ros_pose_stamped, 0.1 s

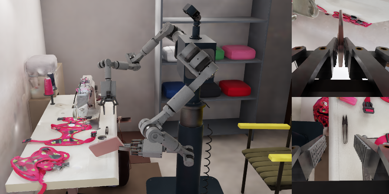R 497 -87 98, -3 50 -87, 100 6 0, 50. L 400 330 89, 99 -13 -1, 12 96 -25, 10. Base. Camera 336 1683 846, -4 -94 -34, -100 4 0
right_pose: {position: {x: 0.4972, y: -0.0866, z: 0.0977}, orientation: {x: -0.663, y: -0.703, z: -0.177, w: 0.186}}
right_gripper: {position: 0.0497}
left_pose: {position: {x: 0.3996, y: 0.3296, z: 0.0890}, orientation: {x: -0.045, y: 0.707, z: -0.134, w: 0.692}}
left_gripper: {position: 0.0101}
base: {forward: 0.0000, left: 0.0000, turn_left: 0.000}

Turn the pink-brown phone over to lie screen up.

right_pose: {position: {x: 0.4971, y: -0.0867, z: 0.0976}, orientation: {x: -0.662, y: -0.704, z: -0.176, w: 0.187}}
right_gripper: {position: 0.0503}
left_pose: {position: {x: 0.3996, y: 0.3301, z: 0.0900}, orientation: {x: 0.004, y: 0.711, z: -0.080, w: 0.699}}
left_gripper: {position: 0.0000}
